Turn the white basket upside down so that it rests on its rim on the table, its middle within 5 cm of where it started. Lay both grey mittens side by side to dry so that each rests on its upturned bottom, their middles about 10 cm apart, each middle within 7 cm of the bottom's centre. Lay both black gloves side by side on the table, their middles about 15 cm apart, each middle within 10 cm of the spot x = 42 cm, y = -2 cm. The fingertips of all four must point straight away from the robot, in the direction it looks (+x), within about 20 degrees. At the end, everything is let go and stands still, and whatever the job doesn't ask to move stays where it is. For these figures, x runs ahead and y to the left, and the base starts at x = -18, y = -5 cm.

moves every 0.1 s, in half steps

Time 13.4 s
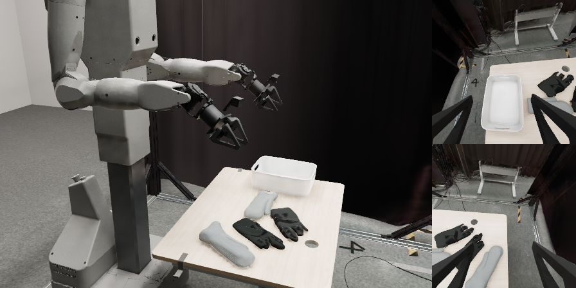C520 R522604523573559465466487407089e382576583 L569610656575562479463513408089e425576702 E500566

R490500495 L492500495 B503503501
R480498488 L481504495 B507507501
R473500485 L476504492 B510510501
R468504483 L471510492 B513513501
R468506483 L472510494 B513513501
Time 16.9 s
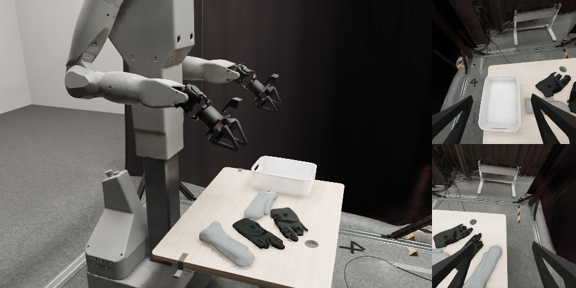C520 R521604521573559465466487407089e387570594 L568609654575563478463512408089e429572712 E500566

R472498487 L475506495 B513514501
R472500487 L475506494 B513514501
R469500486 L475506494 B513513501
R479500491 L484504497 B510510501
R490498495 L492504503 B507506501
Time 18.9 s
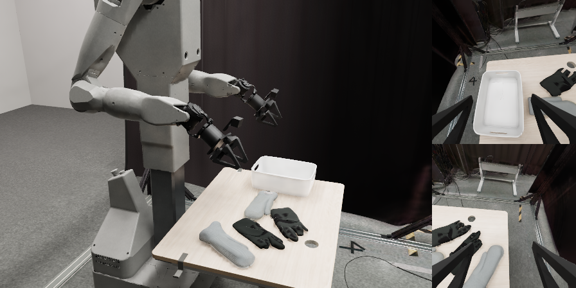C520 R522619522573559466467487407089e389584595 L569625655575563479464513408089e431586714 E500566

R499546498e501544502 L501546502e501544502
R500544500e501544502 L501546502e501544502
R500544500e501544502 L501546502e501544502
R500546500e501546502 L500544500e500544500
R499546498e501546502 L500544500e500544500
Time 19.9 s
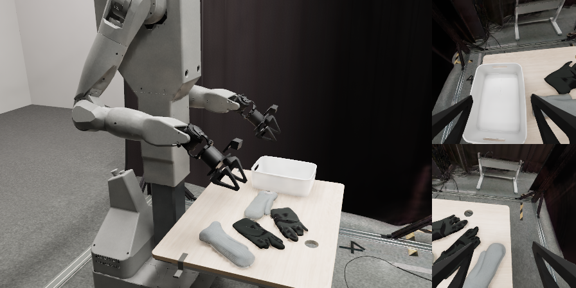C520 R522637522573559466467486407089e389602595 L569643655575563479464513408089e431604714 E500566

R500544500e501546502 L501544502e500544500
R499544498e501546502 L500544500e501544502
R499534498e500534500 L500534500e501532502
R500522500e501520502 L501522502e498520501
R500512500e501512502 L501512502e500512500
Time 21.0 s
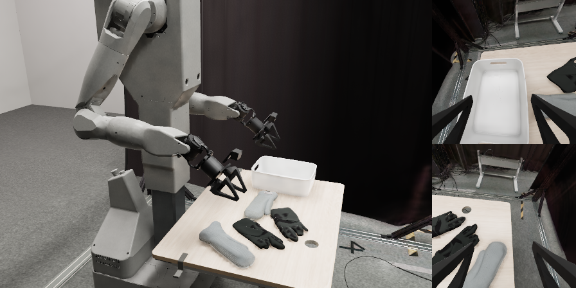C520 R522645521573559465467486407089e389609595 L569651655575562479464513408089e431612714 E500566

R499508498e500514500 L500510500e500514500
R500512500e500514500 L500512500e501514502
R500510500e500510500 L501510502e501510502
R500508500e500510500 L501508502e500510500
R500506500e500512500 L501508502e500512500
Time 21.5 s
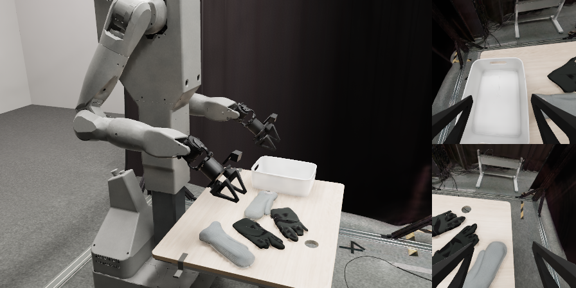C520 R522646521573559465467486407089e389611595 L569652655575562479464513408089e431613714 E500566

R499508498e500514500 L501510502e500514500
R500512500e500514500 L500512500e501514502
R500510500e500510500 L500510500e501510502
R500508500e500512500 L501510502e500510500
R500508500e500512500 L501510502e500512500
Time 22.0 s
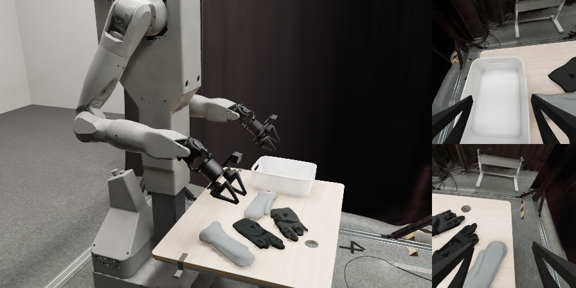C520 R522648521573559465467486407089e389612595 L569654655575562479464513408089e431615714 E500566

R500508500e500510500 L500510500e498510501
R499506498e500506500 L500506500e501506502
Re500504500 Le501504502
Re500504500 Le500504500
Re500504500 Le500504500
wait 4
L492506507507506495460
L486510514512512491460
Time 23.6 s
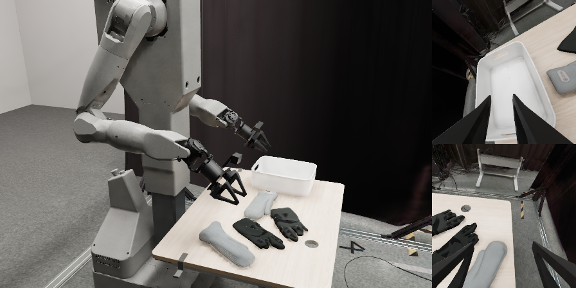C520 R522648521573559465467486407089e389613595 L560660663580555477449544426033e431611740 E500566

L461528538533530479500
L468524529526522484500
L464534541529522485500
L457530539537530478500
L448532545544538475500
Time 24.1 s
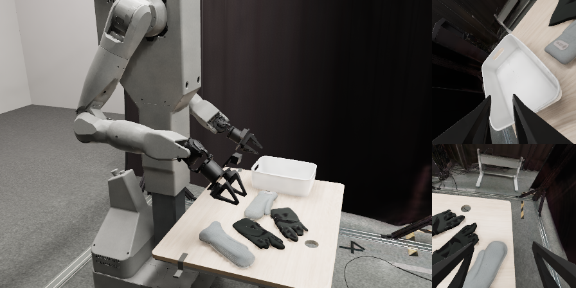C520 R522648522573559465467486407089e389613595 L552663668583547472445568451033e433605757 E500566

L449540559544536475500
L450540557542536476500
L455542544540534475500
L463544537537530474500
L484554525531522469500
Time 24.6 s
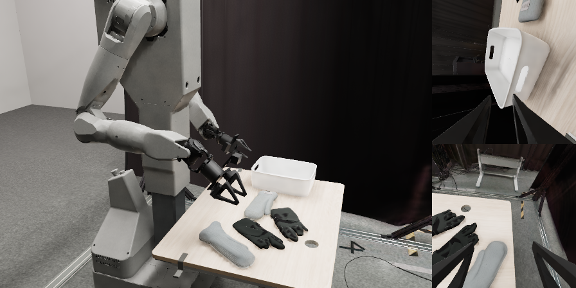C520 R522648522573559465467486407089e389613595 L540674681585537462460591500033e441595775 E500566

L498560511524516468500
L509550501515508477500
L514532497507504485500
L511512494503502490500
L504506494
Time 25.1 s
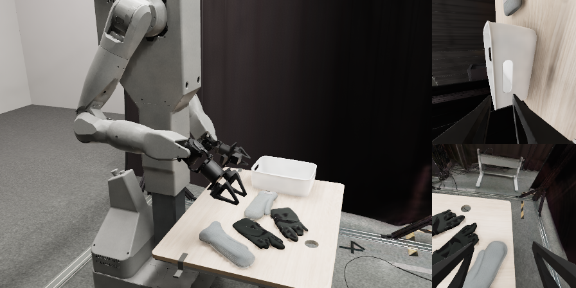C520 R522648522573559465467486407089e389613595 L541683682587528460475596512033e443599771 E500566

L499504498
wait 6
L508502493497500497500
L514504486495500491500
L526506478493498486500
L532508471492498484500
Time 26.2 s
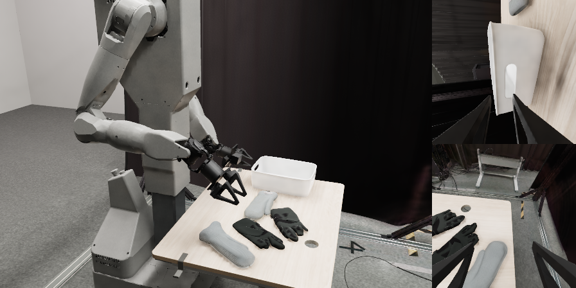C520 R522648522573559465467486407089e389613595 L543683680589521460481598509033e444601768 E500566

L536508472491498488500
L538506475494500489500
L538504482497500491494
L537506484497500492494
L530504489496500495500
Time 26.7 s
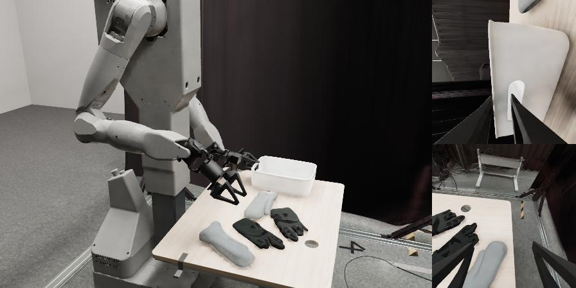C520 R522648522573559465467486407089e389613595 L553684674591511459490599504027e448608759 E500566

L522504490496500495500
L511502496499500496473
L504504500500498500473
L501504502501500502482
L500504500501500502483
L499506503501500502483e492504495
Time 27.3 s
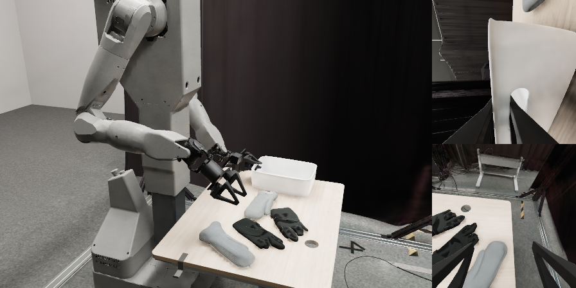C520 R522648522573559465467486407089e389613595 L555684673591508459493600503018e450609756 E500566

L499506503e492504495
L498504501
L497504503
L499504503
L498502501
L498504501
L498504501
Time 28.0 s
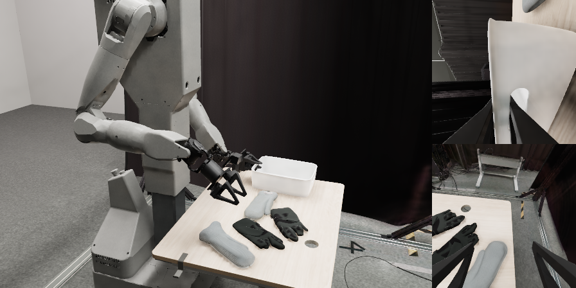C520 R522648522573559465467486407089e389613595 L555684673591508459492600503018e449609756 E500566

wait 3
L501492502497500499490
L501482504496498500490
L503458508487498500490
L506438511479498501490
L510422516460496506490
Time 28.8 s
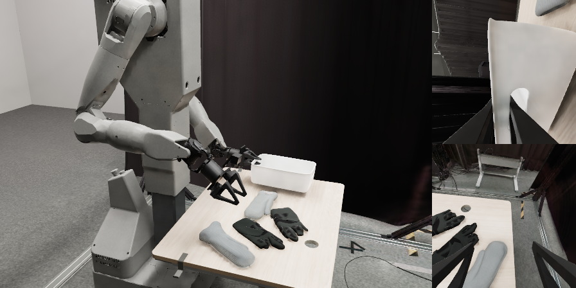C520 R522648522573559465467486407089e389613595 L554677674591509460486599491018e445607759 E500566

L513416517443494514490
L508416510429492522490
L506418504422494526490e455488504
L504434500419492528490
L502446499419488528490
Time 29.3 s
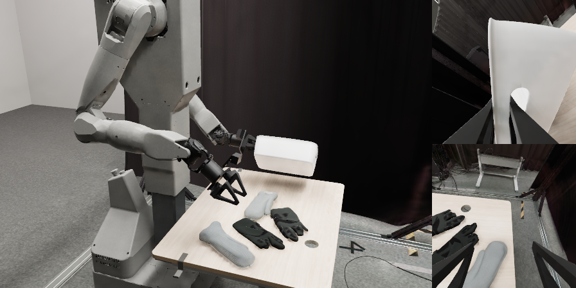C520 R522648522573559465467486407089e389613595 L557662678592507461468572438018e437603762 E500566

L497466491419490530490
L496470484419492528490
L505476490419490528490
L507478489419488530490
L507486489421488529490
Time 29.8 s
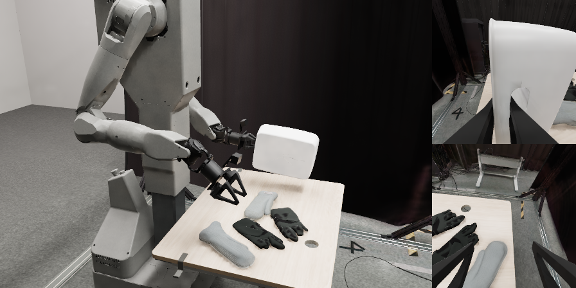C520 R522648522573559465467486407089e389613595 L555658675592509463464493407018e430604757 E500566

L504494488427490527490
L504496492452492515490
L504502494449490517490e488510474
L505506490438490523490
L504506494449490519490
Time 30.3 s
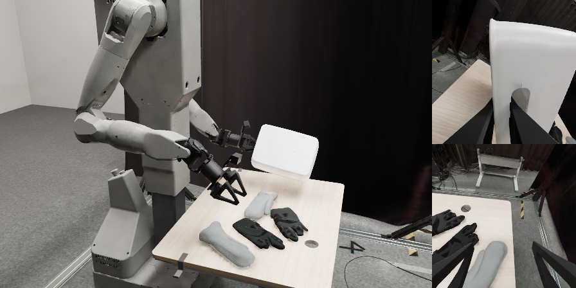C520 R522648522573559465467486407089e389613595 L554661673593512465479439423018e427605751 E500566

L505510492450492516490
L507518491437490521490
L509538497431486527490
L509542490434490524490e483520430
L509544490440490522490e486520428
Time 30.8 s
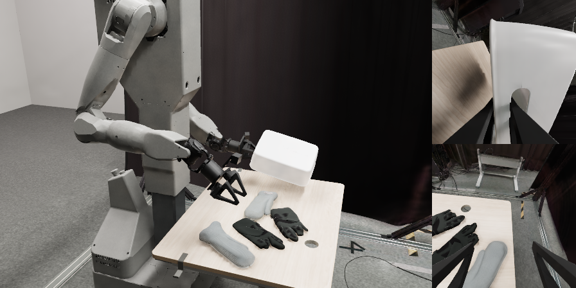C520 R522648522573559465467486407089e389613595 L554670672593514467502406467018e424608741 E500566

L509546490442488521490
L509546488458490518490
L512546491473494514490
L512544493490498512490
L512542493500500511490
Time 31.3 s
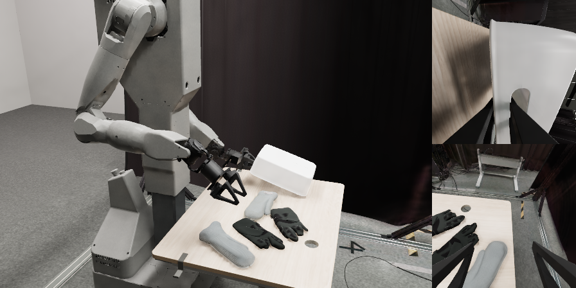C520 R522648522573559465467486407089e389613595 L553684671593521469520402493018e423610731 E500566

L509540495506500515514e509510484
L504546499509500524508
L492554503509500531506
L496540500507500525500
L497532499508500521500
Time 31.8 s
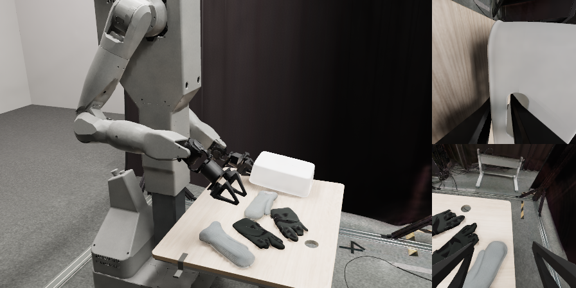C520 R522648522573559465467486407089e389613595 L552696673586543472541410485026e425611730 E500566

L501526497506502517500
L507520495505502513500
L509516495504500511500
L509510497503500508500
L507506495502502506500
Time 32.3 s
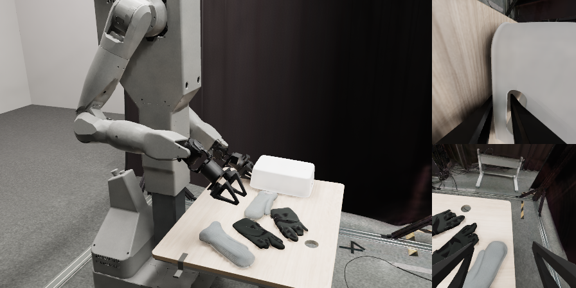C520 R522648522573559465467486407089e389613595 L551701673580554474551416482026e426612730 E500566

L507504495
L509498495e501504491
L507500495e500504489
L507500495
L504500494
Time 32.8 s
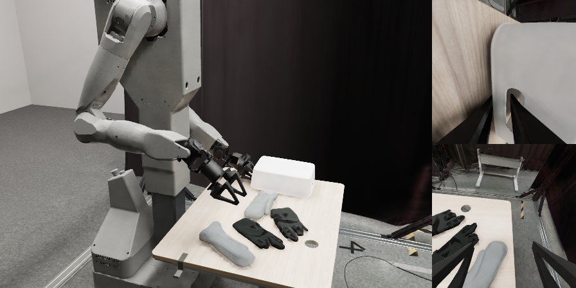C520 R522648522573559465467486407089e389613595 L551701673580554474551416481026e426612729 E500566

L506500498
L506500498
hold
hold
hold
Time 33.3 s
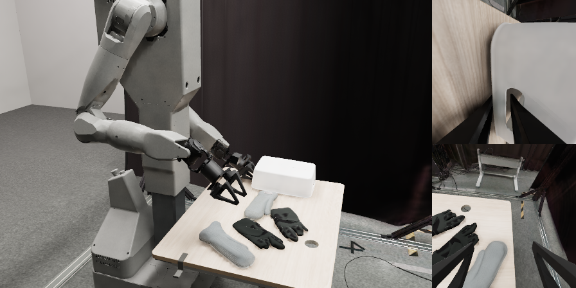C520 R522648522573559465467486407089e389613595 L552701672580555474551416481026e427612729 E500566

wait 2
R504508518501494504500 L494502502
R509516535503486509500 L491500505
R519530570507470519500 L480500509
R524538589506458523500 L473498512
R528540599504452528500 L460492519
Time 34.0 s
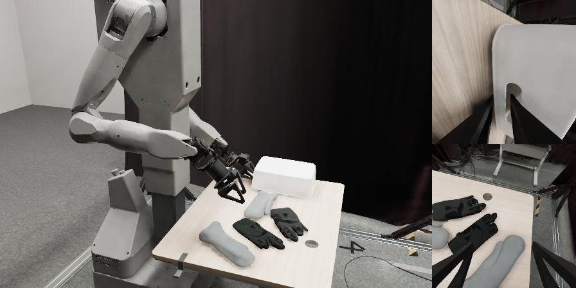C520 R526656540570570487492490401089e388610586 L549699673580554473551416482026e424611730 E500566

R530540598502450529500 L456484520
R533538596498450529500 L456456520
R533538590496450529500 L455438523
R536536591493450528500 L474418529e444466527
R541534587489450528500 L492410531e454470525
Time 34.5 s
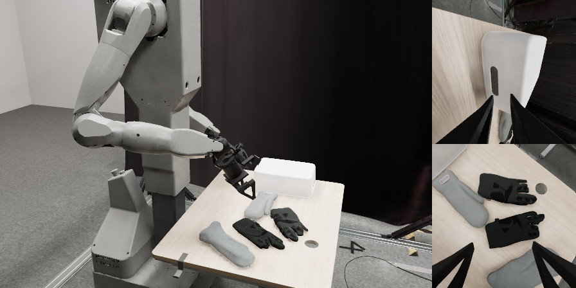C520 R532667569548586515538495408089e398607565 L541684677580554474551416482026e414604736 E500566

R544536590486448526500e612490423 L533414543500498500540
R544542603483442530500e633492432 L562426554497500499540
R545548616479436531500e654494444 L591440573499500498540
R548554631474428535500e678494458 L603448584504500499530
R552560643470422534500e700494476 L605450577502502499518
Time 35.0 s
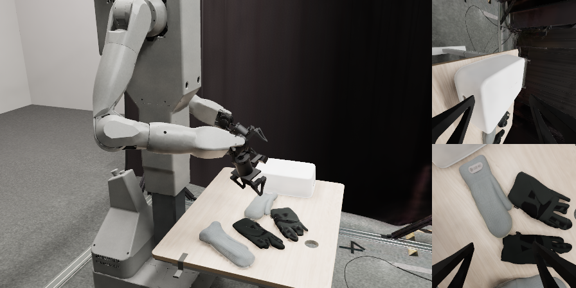C520 R537675588528594521566497425089e417606556 L559668693579555474552416482086e419604744 E500566

R556566652464416536500e720494496 L606448574499502498507e564522523
R556574646463420533500e713500518 L602452574e564522517
R555580638464424530500e703502536 L596456569
R547574604470438524500e665504542 L567472544
R541562572474454516500e627506543 L547482534
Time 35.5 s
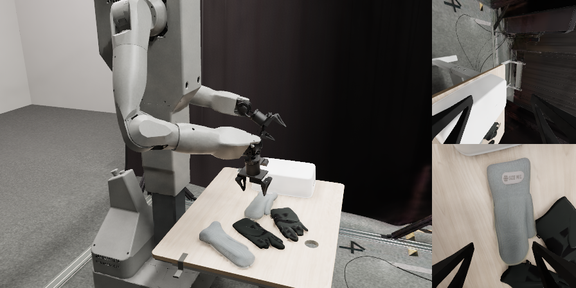C520 R541687607507599513587500451089e439607558 L582655709580553473550415482089e434608749 E500566

R537538542482470509500e585504533 L522494520
R530508519494490500500e540502517 L503504508
R518494498 L496508501
R500504487 L494510500
R498506488 L494510500
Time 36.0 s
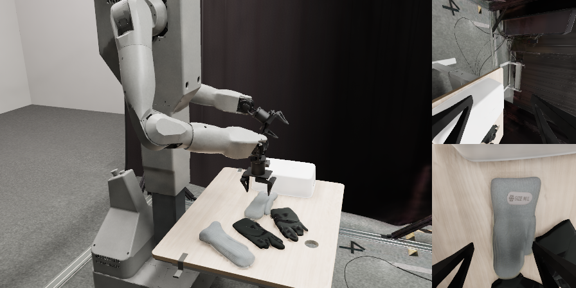C520 R545690613504599509592500460089e449607562 L584654712581553474549415481089e436609751 E500566

R500504494 L494510502
R501502496 L496508501
R501502496 L498506501
hold
hold
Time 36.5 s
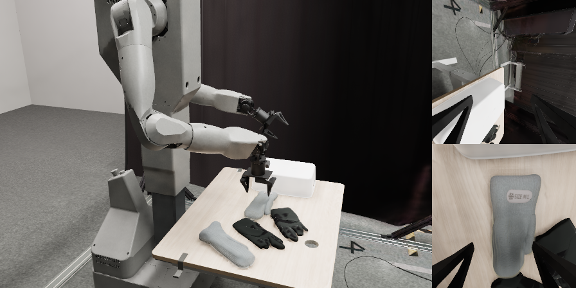C520 R545690612504600509592500460089e449607562 L584655712580553474550415482089e436608751 E500566

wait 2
R502504493
R506508487
R506518483
R506526483
R505532492e499516528
R503538503e498520537
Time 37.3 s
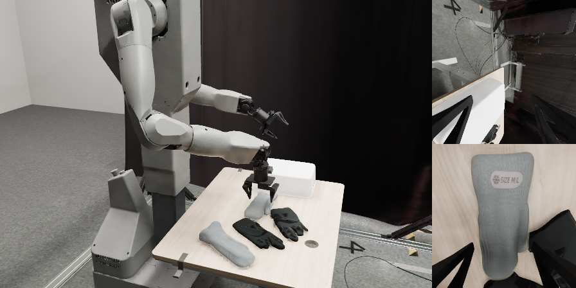C520 R548694605505600507591498459089e449608563 L584655712580553474550416482089e436608751 E500566

R496542518
R486546526
R491536516
R497526510
R499516509
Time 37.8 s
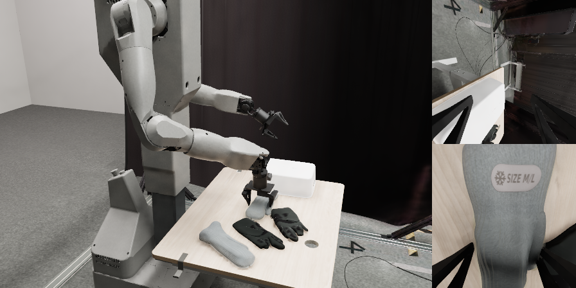C520 R547703607504600507591499459089e449610568 L584655712580553474550416482089e436608751 E500566

R500512511e497512522
R500506511501500502460e495512521
R494506513501500504460
R493506515503498501466
R495504510502498499477
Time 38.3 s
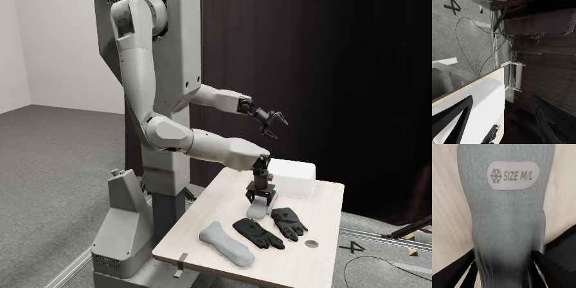C520 R548703607504600508591499459064e449611571 L584655712580553474550416482089e436608751 E500566

R495504508501500502477
R496504506501500502477
R499504504
R498504505
R499504503
R499504503
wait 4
R498488501
R498476501
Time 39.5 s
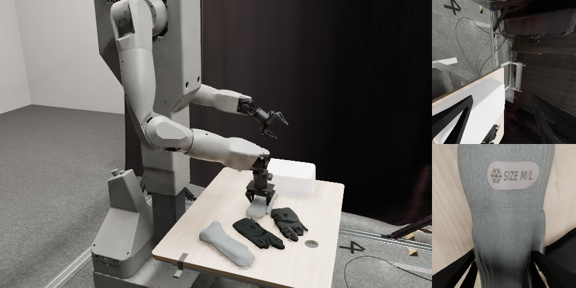C520 R547702609503600509591500459064e449611570 L584655712580553474550416482089e436608751 E500566

R499446498
R507420489
R511402483
R516396479e493488464
R524400491496494495490e506490475
